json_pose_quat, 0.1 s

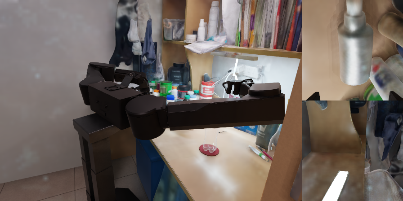R 695 -208 290, 45 89 -4, -89 45 -2, 90. L 591 367 97, 38 16 -91, 57 74 36, 60. Base. Camera -250 -631 540, 62 70 -34, 75 -66 0
{"right": {"position": [0.695, -0.208, 0.290], "rotation": [0.594, -0.385, 0.610, 0.357], "gripper": 0.090}, "left": {"position": [0.591, 0.367, 0.097], "rotation": [0.154, 0.333, 0.919, 0.142], "gripper": 0.060}, "base": [0.000, 0.000, 0.000]}

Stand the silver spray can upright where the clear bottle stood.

{"right": {"gripper": 0.091}, "left": {"position": [0.602, 0.370, 0.083], "rotation": [0.161, 0.328, 0.920, 0.142], "gripper": 0.061}, "base": [0.000, 0.000, 0.001]}
